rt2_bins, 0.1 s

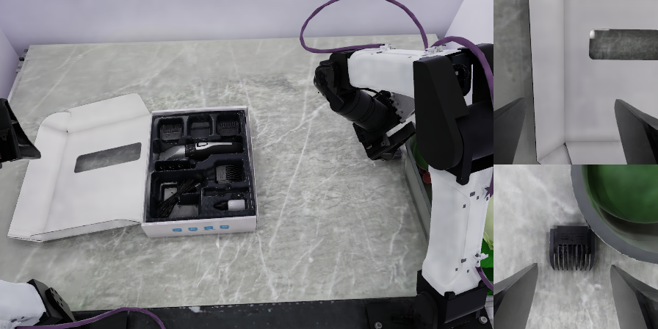R 358 -304 42, 7 -76 -65, -99 -11 2, 69. L 291 414 129, 61 -20 -77, 3 -96 27, 83. Camera -124 5 701, 55 -2 -83, -4 -100 0

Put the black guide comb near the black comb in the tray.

0 128 126 125 128 128 128 46 128 128 128 128 128 128 4
